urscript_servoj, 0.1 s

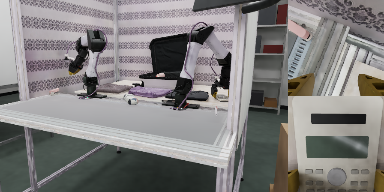R joints -38 105 63 -40 -15 -64, 295 -477 13, 24 12 -96, 46 -89 0, 80. L joints 60 56 46 -61 -24 -49, 48 506 138, -20 48 -86, 93 36 -2, 49. Camera -1213 -687 312, 88 44 -20, 45 -89 0
servoj([-0.6612, 1.8306, 1.0960, -0.6995, -0.2600, -1.1179]) # right
rq_move(36) # right
servoj([1.0421, 0.9757, 0.8067, -1.0687, -0.4207, -0.8617]) # left
rq_move(121) # left

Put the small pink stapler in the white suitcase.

servoj([-0.6597, 1.8247, 1.0904, -0.7048, -0.2528, -1.1173]) # right
rq_move(51) # right
servoj([1.2155, 0.9863, 0.7776, -1.0285, -0.3856, -0.9141]) # left
rq_move(124) # left
